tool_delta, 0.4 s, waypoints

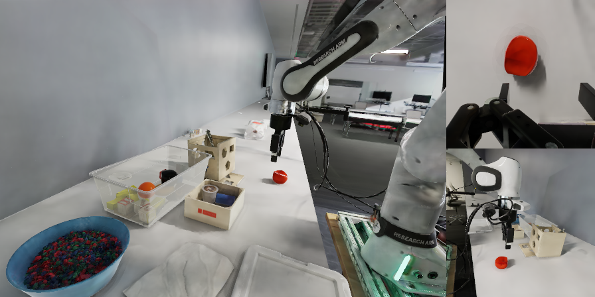R 223 258 780, 3 100 -2, -41 -1 -91, 77. Camera 362, 2 29 96, 100 -8 0

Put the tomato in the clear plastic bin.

R520477556501496497499
